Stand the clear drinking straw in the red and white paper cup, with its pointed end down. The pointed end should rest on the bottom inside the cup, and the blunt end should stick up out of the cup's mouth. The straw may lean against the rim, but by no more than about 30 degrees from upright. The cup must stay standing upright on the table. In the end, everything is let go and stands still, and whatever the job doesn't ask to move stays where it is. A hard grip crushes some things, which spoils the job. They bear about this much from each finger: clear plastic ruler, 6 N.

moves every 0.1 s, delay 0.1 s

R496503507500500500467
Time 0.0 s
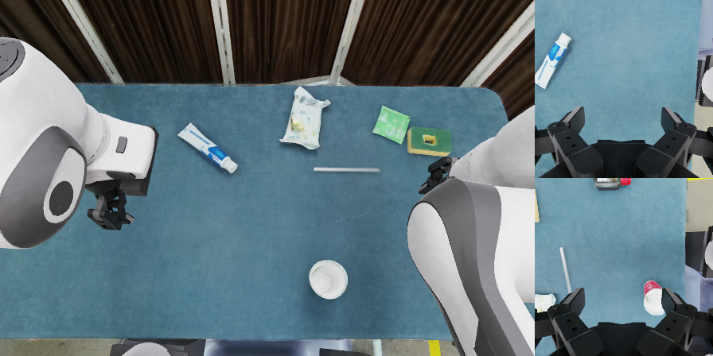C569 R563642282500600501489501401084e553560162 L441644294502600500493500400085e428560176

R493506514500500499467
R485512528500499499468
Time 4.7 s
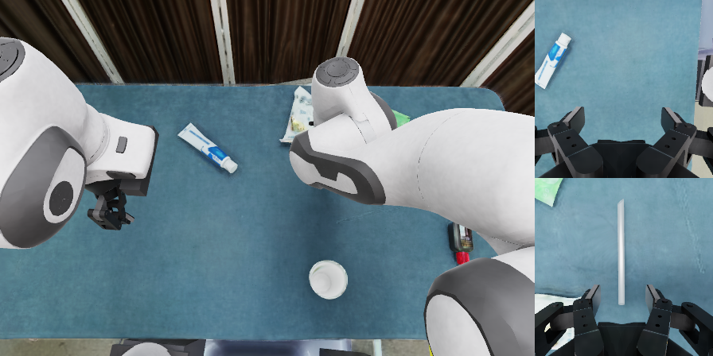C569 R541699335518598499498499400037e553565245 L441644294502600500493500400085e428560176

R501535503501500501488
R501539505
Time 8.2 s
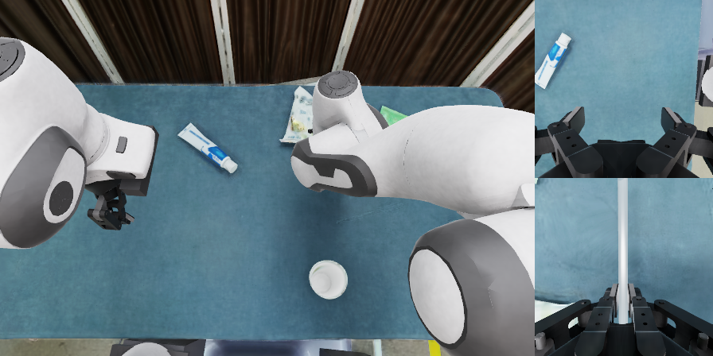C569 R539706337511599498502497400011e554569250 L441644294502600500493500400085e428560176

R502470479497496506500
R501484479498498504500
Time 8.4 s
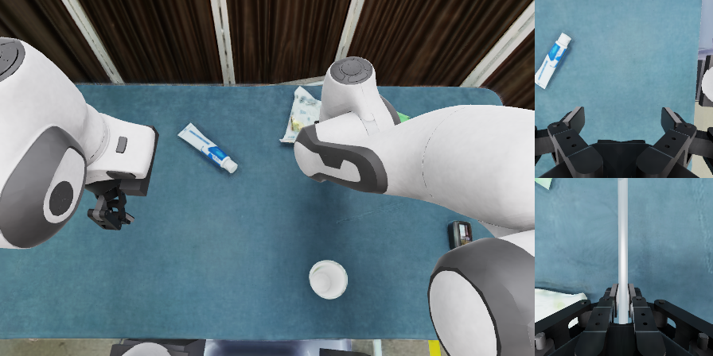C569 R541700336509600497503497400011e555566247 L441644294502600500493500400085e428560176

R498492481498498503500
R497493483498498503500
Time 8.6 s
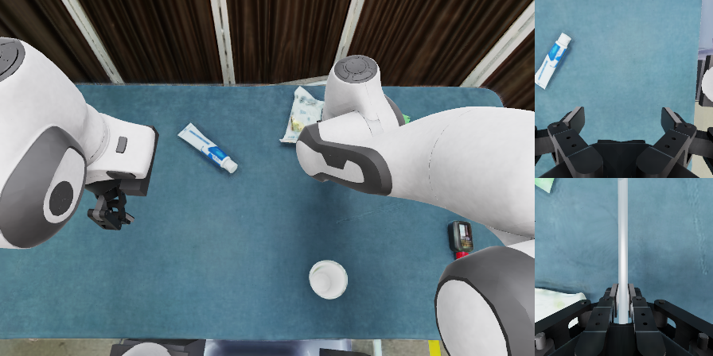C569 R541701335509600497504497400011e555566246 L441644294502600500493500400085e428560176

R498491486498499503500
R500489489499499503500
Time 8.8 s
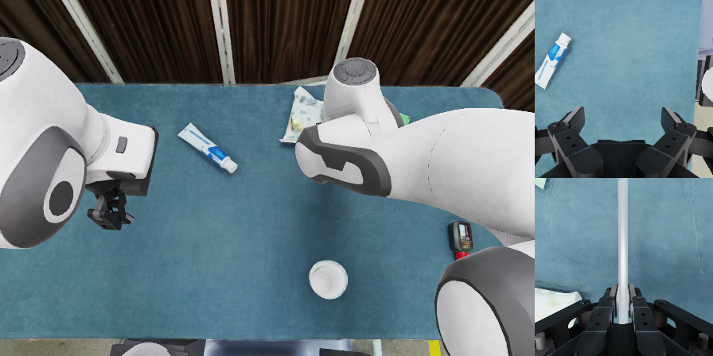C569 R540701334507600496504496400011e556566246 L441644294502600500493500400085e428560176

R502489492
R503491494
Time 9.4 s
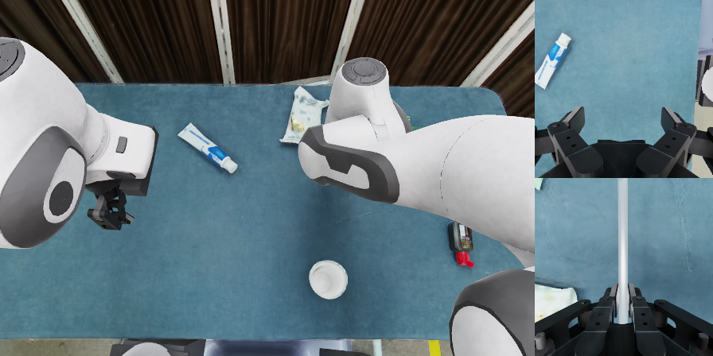C569 R540698331506600496505496400011e556563242 L441644294502600500493500400085e428560176

R499504503
R499504503
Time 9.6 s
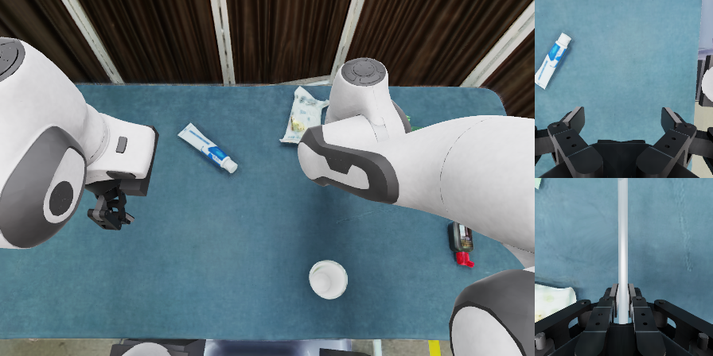C569 R540698331506600496505495400011e556563242 L441644294502600500493500400085e428560176

R499503503
R499503503
R499503504
R499502504
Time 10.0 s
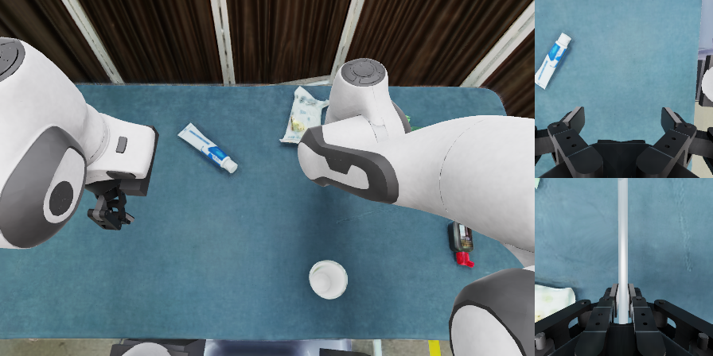C569 R540698331506600495505495400011e556563242 L441644294502600500493500400085e428560176

R499501505
R499500505
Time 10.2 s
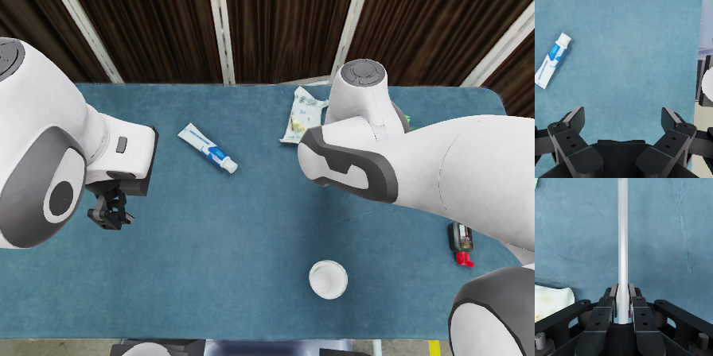C569 R540699331505600495505495400011e556564243 L441644294502600500493500400085e428560176

R500500504
hold
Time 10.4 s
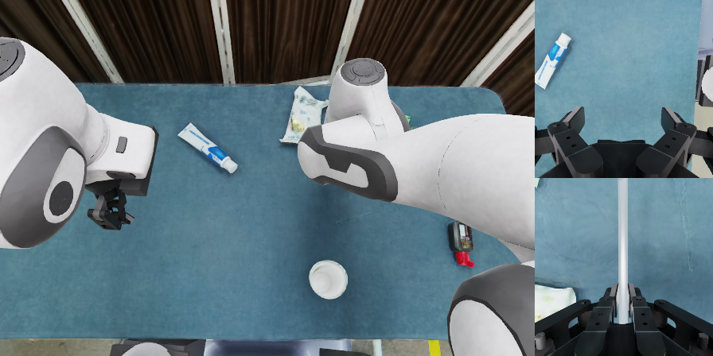C569 R540698332505600495505495400011e556564243 L441644294502600500493500400085e428560176

hold
hold
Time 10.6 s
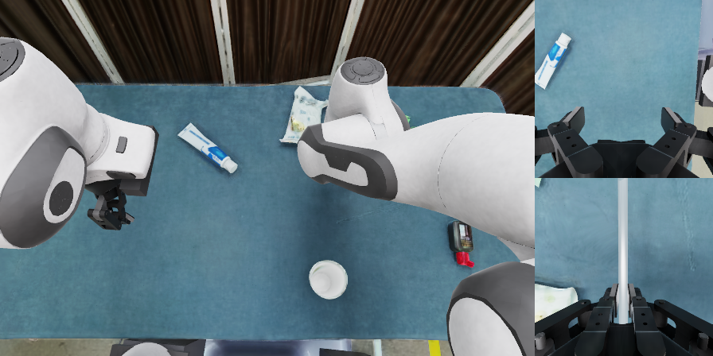C569 R540699332505600496505495400011e556564243 L441644294502600500493500400085e428560176

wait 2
R500493496499499502500
R499486492498497504500
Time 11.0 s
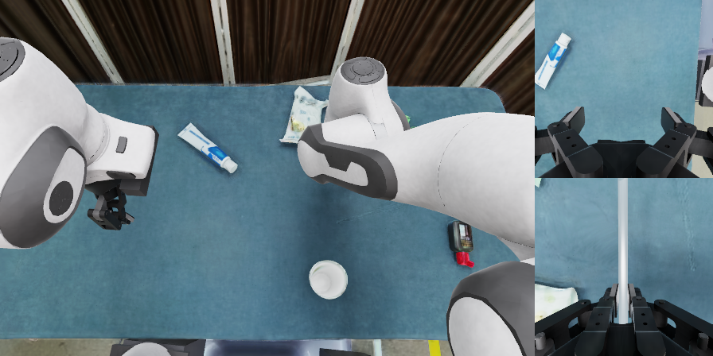C569 R540699332505600495505495400011e556564243 L441644294502600500493500400085e428560176

R497472483496494509500
R497458475494492513500
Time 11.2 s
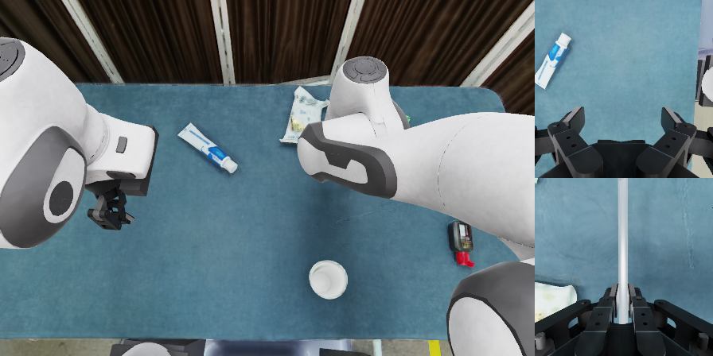C569 R539698331501600493506493400011e556564242 L441644294502600500493500400085e428560176

R497444463493489518500
R498435453493488520500
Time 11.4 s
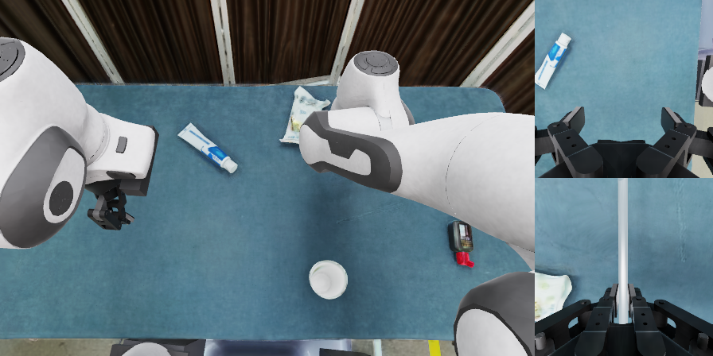C569 R537692328492599489512490401011e557561239 L441644294502600500493500400085e428560176

R498435442493487521500
R498439434493487521500
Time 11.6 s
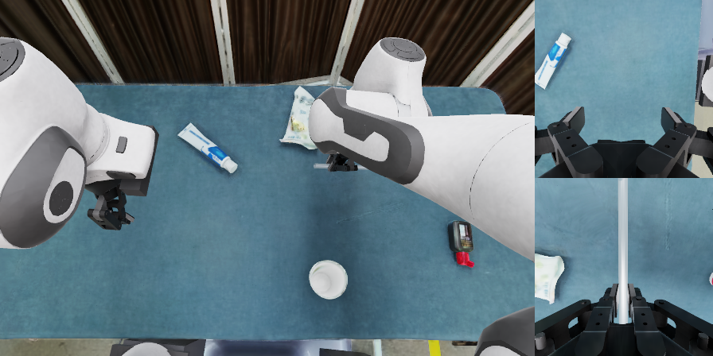C569 R535679321477596482521487403011e557557230 L441644294502600500493500400085e428560176

R496447428492486521500
R495453425492486521500
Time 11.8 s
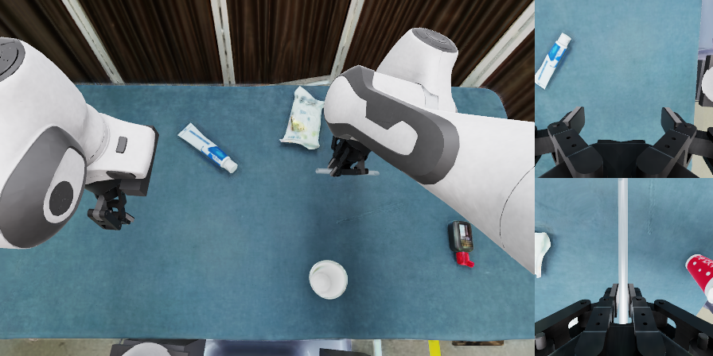C569 R533671312467591475530485406011e556555222 L441644294502600500493500400085e428560176

R495460424492487521500
R496465424492488522500
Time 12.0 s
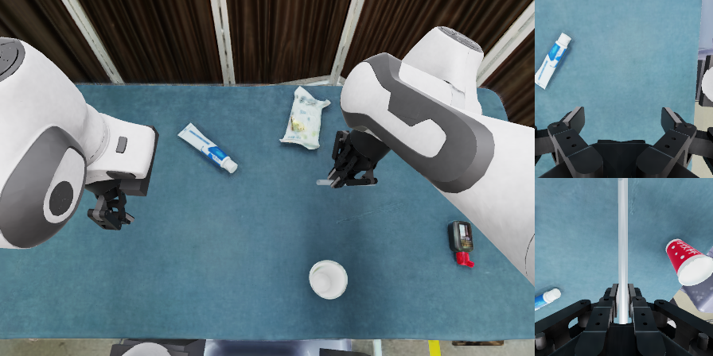C569 R531664302459585468539485409011e555553216 L441644294502600500493500400085e428560176

R497470424492488522500
R496473425492488522500
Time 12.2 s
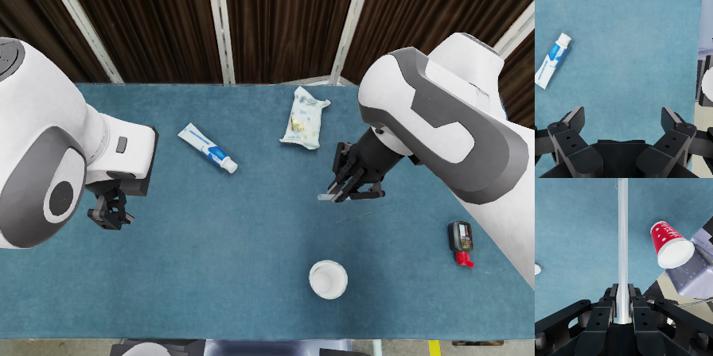C569 R530660294453580462545485412011e555552213 L441644294502600500493500400085e428560176

R496478426492489522500
R494482428492489522500
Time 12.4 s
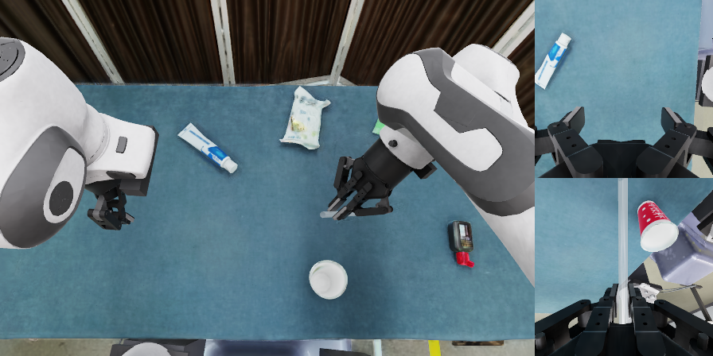C569 R529655282445569453554487417011e554552208 L441644294502600500493500400085e428560176

R494487431492489523500
R494491433491489523500
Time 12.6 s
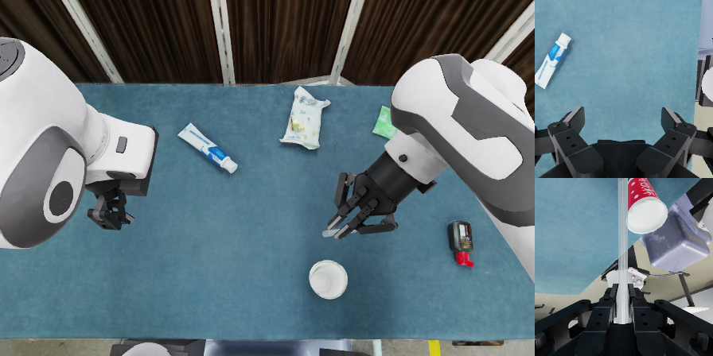C569 R528652273440560447561491421011e554552207 L441644294502600500493500400085e428560176

R495495442492490521500
R496499450493492518500
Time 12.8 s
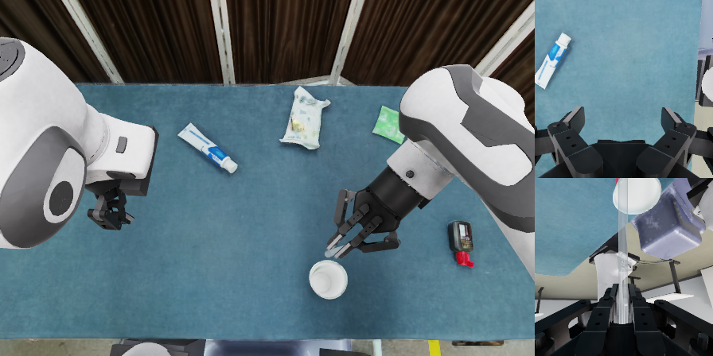C569 R527651267438553442566494425011e555552206 L441644294502600500493500400085e428560176

R497502462494494514500
R497503471495495511500
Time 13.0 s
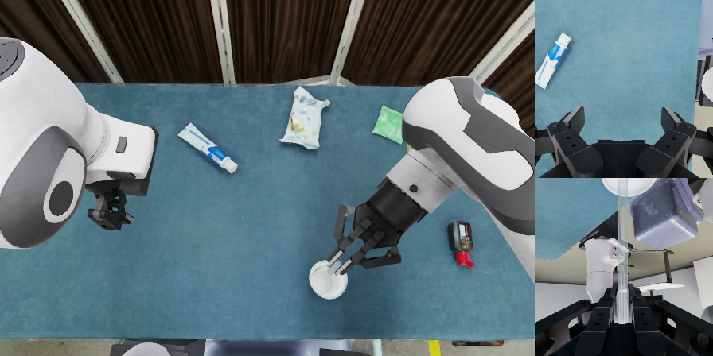C569 R526650261437546438569497428011e555552206 L441644294502600500493500400085e428560176

R498504479496497508500
R499505485497498506500
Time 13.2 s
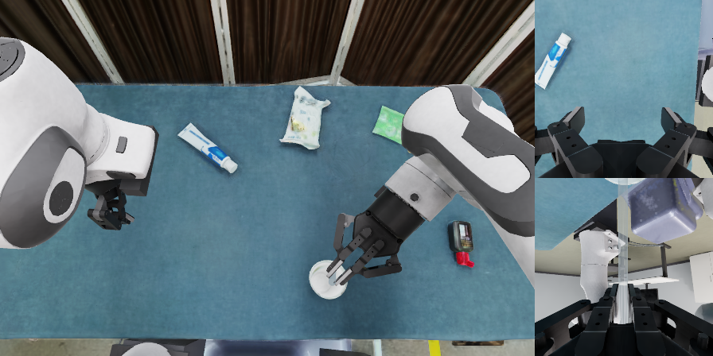C569 R526650258436542435571500429011e555552207 L441644294502600500493500400085e428560176

R500505489497499503500
R500504491498500502500
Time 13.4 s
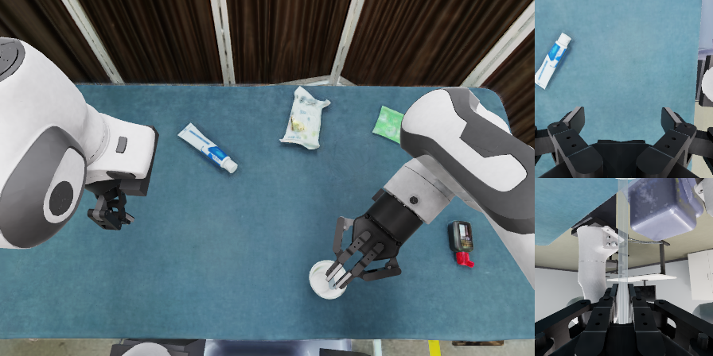C569 R525651258436541435571500430011e556552208 L441644294502600500493500400085e428560176

R501503492
R501503492
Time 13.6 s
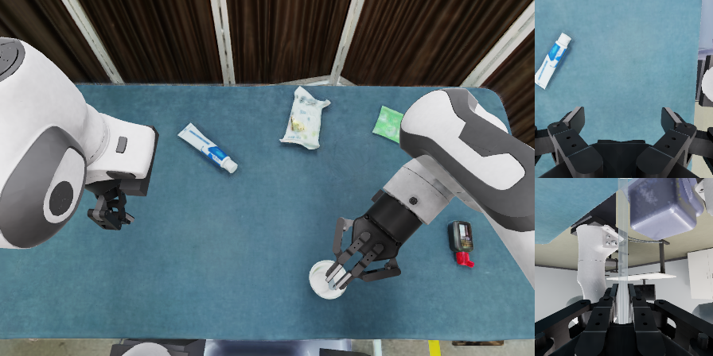C569 R525651258436540435571500430011e556552208 L441644294502600500493500400085e428560176

R501503492
R501503492
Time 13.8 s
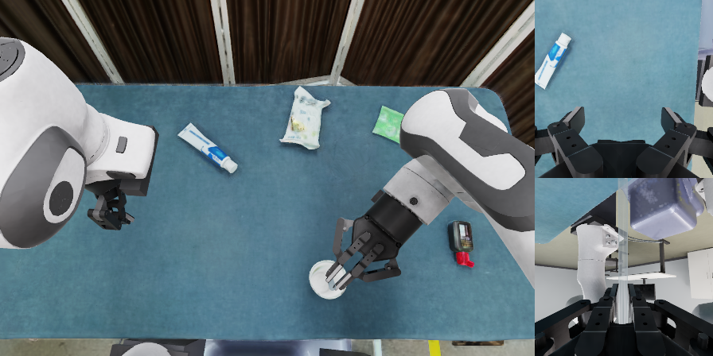C569 R525651257436540435571500430011e556552208 L441644294502600500493500400085e428560176

R501503494
R501502496
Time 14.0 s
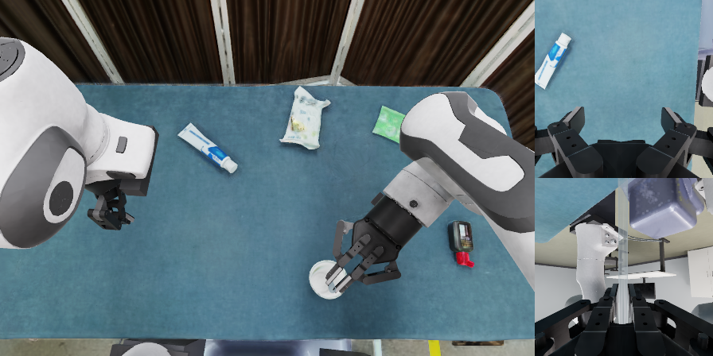C569 R525651256435539434571500430011e556552208 L441644294502600500493500400085e428560176

hold
hold
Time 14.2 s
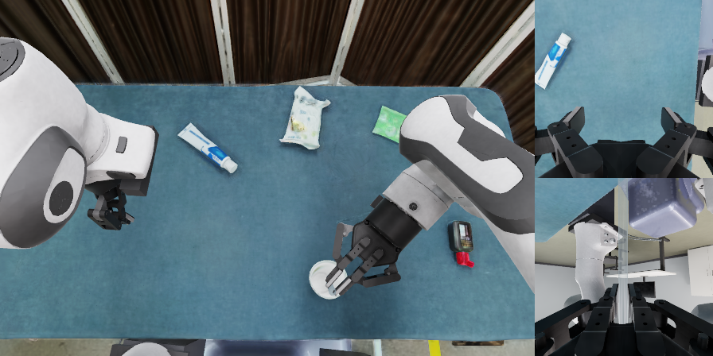C569 R525652256435538434571500430011e556552208 L441644294502600500493500400085e428560176

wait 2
R502507502
R503515502
R503530503
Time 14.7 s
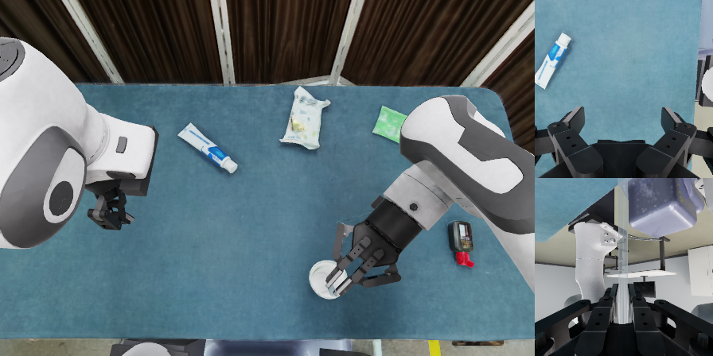C569 R526653256435539435571501429011e556552208 L441644294502600500493500400085e428560176

R504543503
R504540502
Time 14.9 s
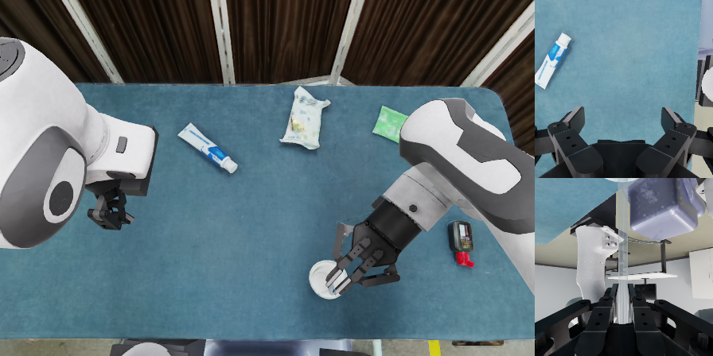C569 R526656256434540436570501429011e556552210 L441644294502600500493500400085e428560176

R504544502
R504546503498498500500
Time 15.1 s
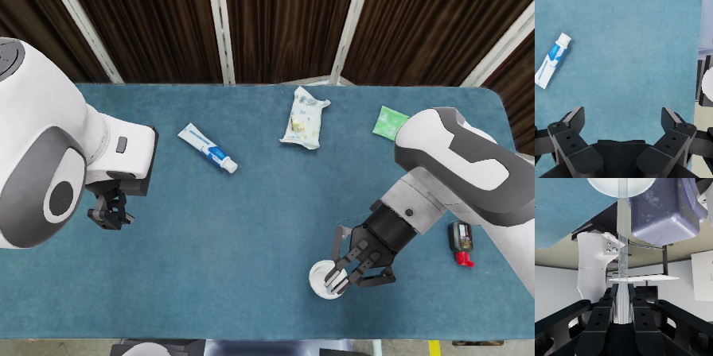C569 R526662256434539436570501428011e558553214 L441644294502600500493500400085e428560176

R504541503498497499500
R504540502498497499500
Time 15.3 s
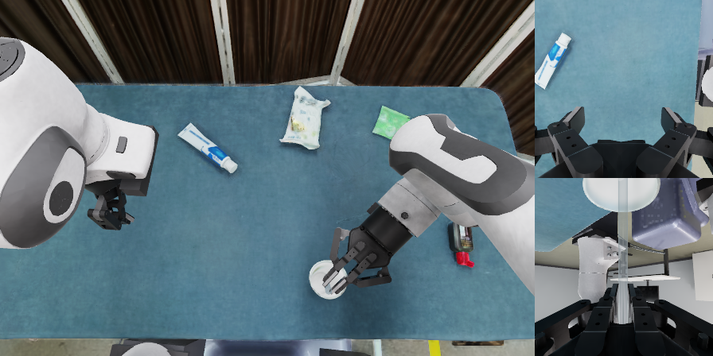C569 R526669257433539437569501428011e559554220 L441644294502600500493500400085e428560176

R504536502499497499500
R505533502500496499500
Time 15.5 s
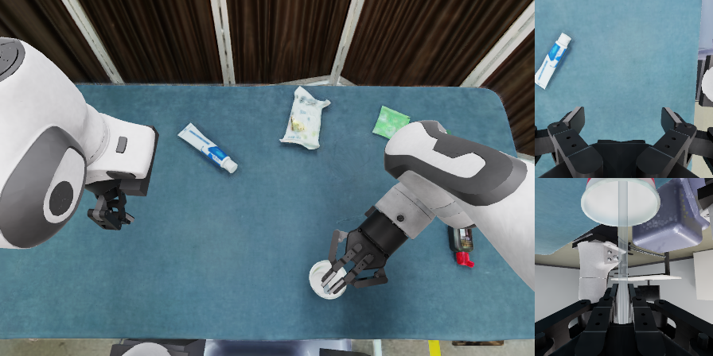C569 R527672257433538437569501427011e560555223 L441644294502600500493500400085e428560176

R504525502500496499500
R504522502500496499500
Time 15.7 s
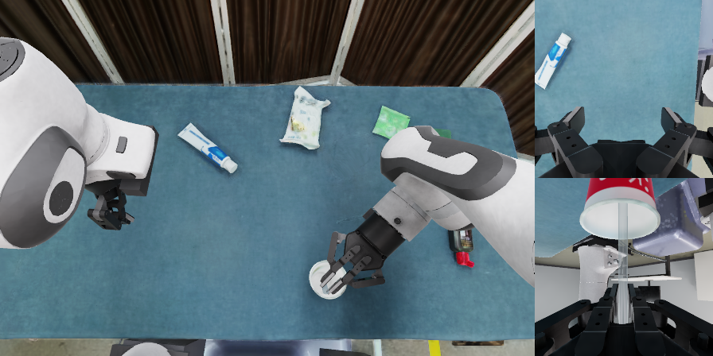C569 R527676257432538437569501427011e561556226 L441644294502600500493500400085e428560176

R504519503500496498500
R505518504500496498500
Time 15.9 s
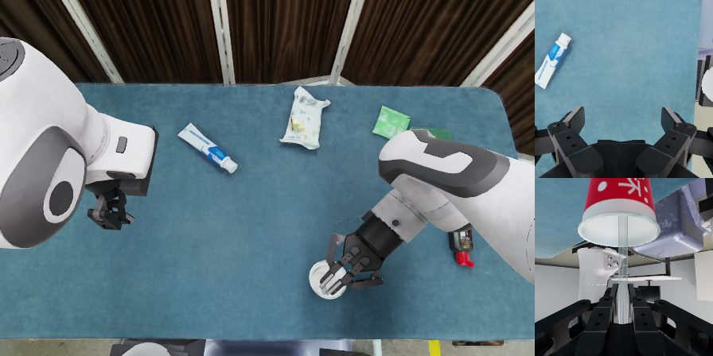C569 R527678257432538437568501427011e562557228 L441644294502600500493500400085e428560176

R504517504500496498500
R504515504500495498500
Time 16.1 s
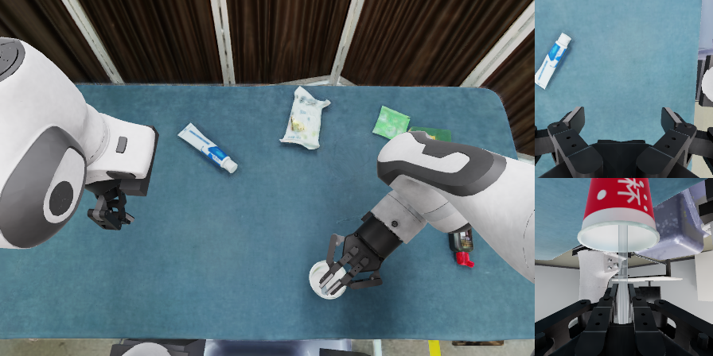C569 R527680257432538437568501427011e562557229 L441644294502600500493500400085e428560176

R504515504500495499500
R504516504500495499500
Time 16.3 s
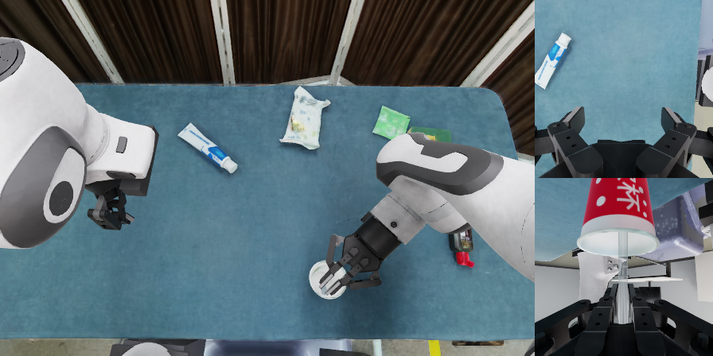C569 R527681257432538437568501427011e563558230 L441644294502600500493500400085e428560176

R504516504500496499500
R504513504500496498500
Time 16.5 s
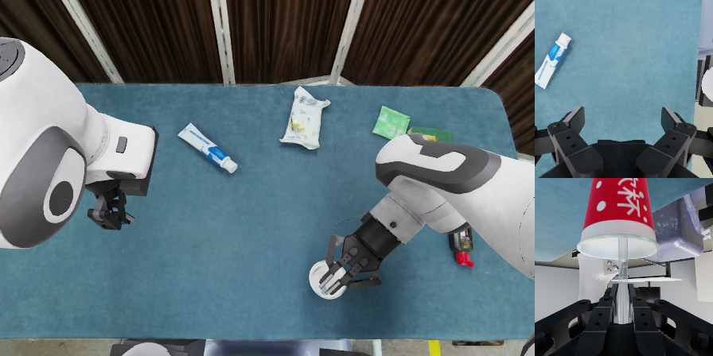C569 R527682257432538437568501427011e563558231 L441644294502600500493500400085e428560176

R504511504500496498500
R504508504500495498500
